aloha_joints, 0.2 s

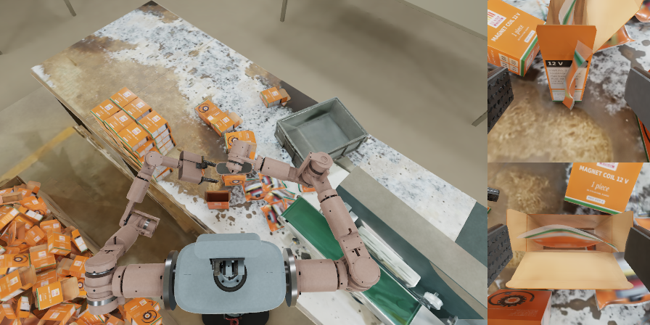R joints -3 105 11 -60 58 91 70, 513 -11 181, 43 0 -90, 3 -100 1, 81. L joints -125 -89 114 -78 -65 81 58, 526 83 117, 2 -84 -55, -100 -3 1, 81. Camera -104 -18 1376, 48 -3 -88, -3 -100 2
[-2.190, -1.547, 1.990, -1.363, -1.133, 1.411, 1.008, 0.99, -0.047, 1.836, 0.189, -1.041, 1.006, 1.584, 1.227, 0.99]

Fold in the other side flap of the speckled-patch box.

[-2.206, -1.459, 1.942, -1.477, -1.200, 1.504, 0.952, 1.00, -0.053, 1.834, 0.206, -1.056, 0.994, 1.591, 1.237, 1.00]
